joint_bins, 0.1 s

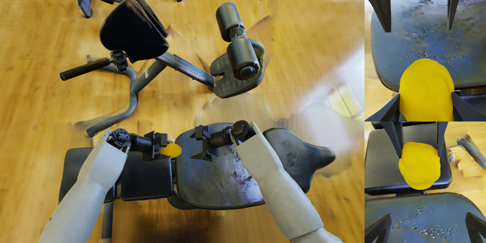R joints -31 -16 33 60 9 -6 71, 645 -16 109, -2 76 -65, 100 -1 -4, 84. L joints 27 24 -32 -64 -6 0 69, 633 89 101, 4 -76 -65, -100 -1 -5, 54. Torso joints -490. Base. Camera 378 58 860, 45 -4 -89, -1 -100 4

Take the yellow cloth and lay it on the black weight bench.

128 129 128 128 128 127 127 239 129 127 128 128 128 129 127 136 128 128 128 128
